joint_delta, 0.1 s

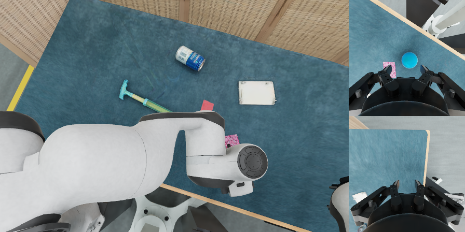R joints -20 -20 -23 -152 -10 133 12, 294 -521 202, -1 0 -100, -100 2 1, 48. L joints -13 22 -42 -128 26 142 34, 309 -196 96, 1 1 -100, -46 89 0, 85. Camera 244 -45 905, 23 6 -97, 27 -96 0

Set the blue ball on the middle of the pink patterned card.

R500500500500500500500501 L512484492472487513499499
